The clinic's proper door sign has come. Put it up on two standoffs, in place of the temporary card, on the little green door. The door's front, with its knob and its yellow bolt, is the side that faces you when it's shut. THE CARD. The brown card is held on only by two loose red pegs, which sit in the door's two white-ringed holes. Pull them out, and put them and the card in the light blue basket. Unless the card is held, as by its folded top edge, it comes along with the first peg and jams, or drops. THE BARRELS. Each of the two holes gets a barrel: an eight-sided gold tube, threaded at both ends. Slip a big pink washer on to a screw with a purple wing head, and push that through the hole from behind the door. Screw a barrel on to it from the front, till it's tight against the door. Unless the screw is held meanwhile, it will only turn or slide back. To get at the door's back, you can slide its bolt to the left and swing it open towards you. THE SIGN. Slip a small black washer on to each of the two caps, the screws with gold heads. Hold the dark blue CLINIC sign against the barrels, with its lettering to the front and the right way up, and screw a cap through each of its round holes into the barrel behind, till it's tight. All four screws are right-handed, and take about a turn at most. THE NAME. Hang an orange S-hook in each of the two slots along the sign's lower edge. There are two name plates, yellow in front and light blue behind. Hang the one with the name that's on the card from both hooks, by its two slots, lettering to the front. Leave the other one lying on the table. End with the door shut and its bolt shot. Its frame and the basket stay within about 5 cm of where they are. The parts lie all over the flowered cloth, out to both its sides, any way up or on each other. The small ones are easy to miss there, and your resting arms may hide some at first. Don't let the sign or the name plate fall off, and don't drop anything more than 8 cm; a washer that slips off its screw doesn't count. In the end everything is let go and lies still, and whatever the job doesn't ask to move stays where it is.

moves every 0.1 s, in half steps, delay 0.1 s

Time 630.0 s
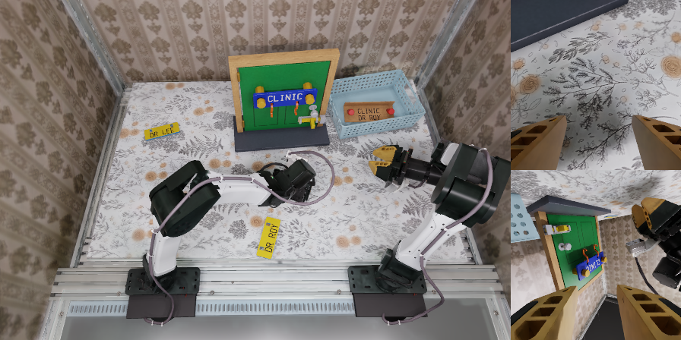C560 R577702376412516544454489412038 L523729369527579556592496461066

L474480421464496511500
L466480415462494511500
L467478423466494512500
L459474417465492514500
L456472412462492517500
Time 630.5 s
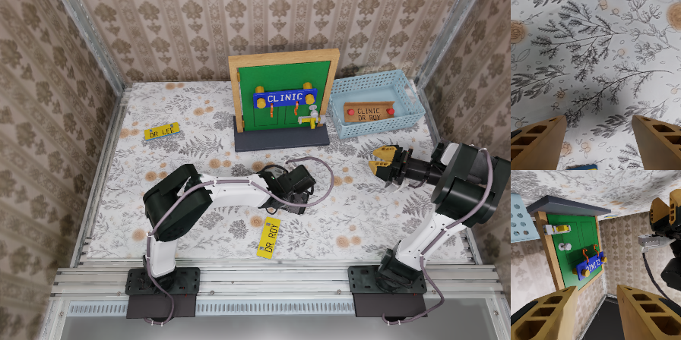C560 R577702376412516544454489412038 L518731355522590538592494462066

L455470419465492517500
L449466415464490518500
L445464417466488519500
L445462417467488521500
L455466437475492516500
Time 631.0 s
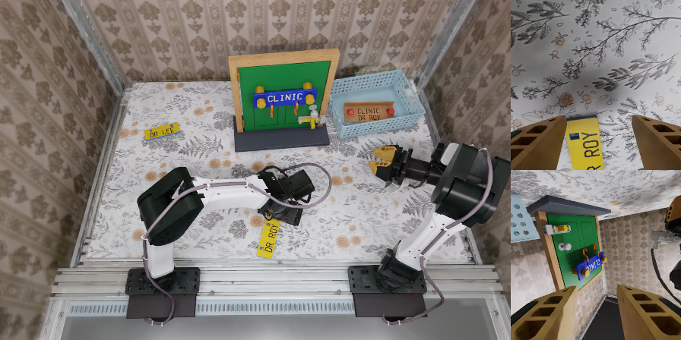C560 R577702376412516544454489412038 L512729343514597520594494467066

L458464446479492514500
L459464452482492514500
L459462452484492515500
L462464454484492515500
L465466459486492515500
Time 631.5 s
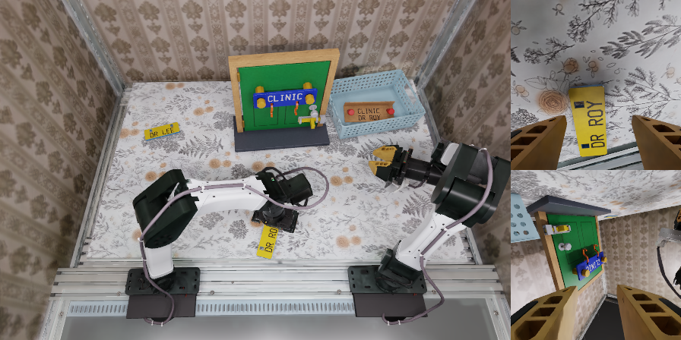C560 R577702376412516544454489412038 L508728335508599509595495470066

L466466465488492513500
L468464466489494512500
L469464467489494512500
L469464467490496513500
L471466471492496511500
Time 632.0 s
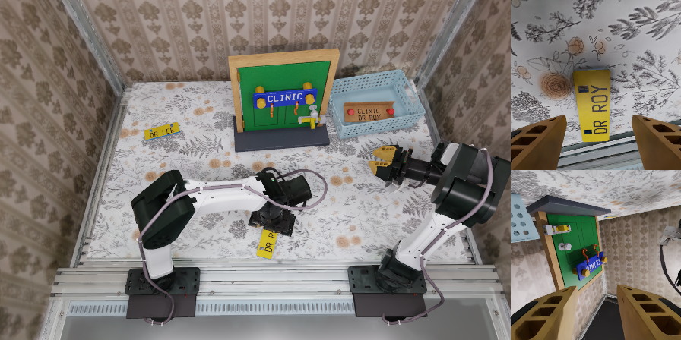C560 R577702376412516544454489412038 L505727332504600504596497472066

L475466476494496511500
L477466480496496509500
L478468483497496508500
L479468484497498508500
L479468484497498508500
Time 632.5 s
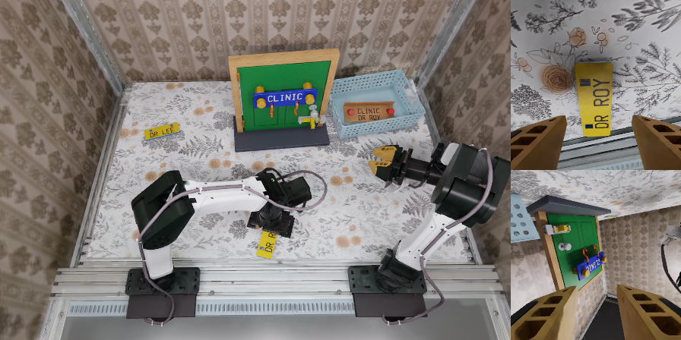C560 R577702376412516544454489412038 L505726330503600502596498473066

L481474486497498508500
L480484487496498509500
L478496489496498509500
L482502491496500509500
L489502494
